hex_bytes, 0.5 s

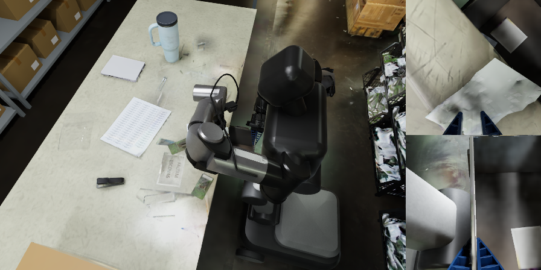R 262 1109 624, -19 63 -76, -97 1 24, 3. L 63 1003 641, 13 99 11, 59 1 -81, 17. Camera 1021, 0 86 52, 100 0 0

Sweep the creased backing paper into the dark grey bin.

800800800800800800FFF8EE92282C800800800D6B
